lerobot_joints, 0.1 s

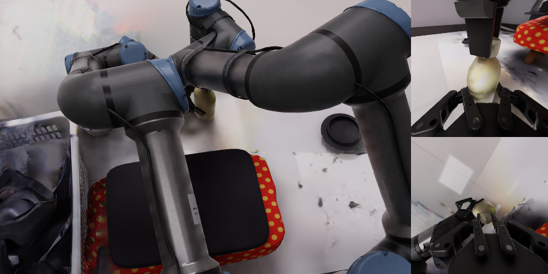R joints -62 -132 -87 -51 90 83, 666 -24 157, -1 0 -100, -83 -56 1, 31. L joints -84 -161 -57 -100 46 -212, 663 -27 52, -47 -75 -47, -85 53 0, 60. Camera -125 100 1213, 50 -8 -86, -16 -99 0
{"right_j1.pos": -62.1, "right_j2.pos": -132.2, "right_j3.pos": -87.3, "right_j4.pos": -50.8, "right_j5.pos": 90.0, "right_j6.pos": 82.9, "right_grip.pos": 36, "left_j1.pos": -84.4, "left_j2.pos": -161.3, "left_j3.pos": -56.9, "left_j4.pos": -100.4, "left_j5.pos": 45.6, "left_j6.pos": -212.5, "left_grip.pos": 68}

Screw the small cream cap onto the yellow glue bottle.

{"right_j1.pos": -62.1, "right_j2.pos": -132.3, "right_j3.pos": -87.4, "right_j4.pos": -50.6, "right_j5.pos": 90.0, "right_j6.pos": 83.2, "right_grip.pos": 0, "left_j1.pos": -84.4, "left_j2.pos": -161.3, "left_j3.pos": -56.9, "left_j4.pos": -100.4, "left_j5.pos": 45.6, "left_j6.pos": -212.5, "left_grip.pos": 22}
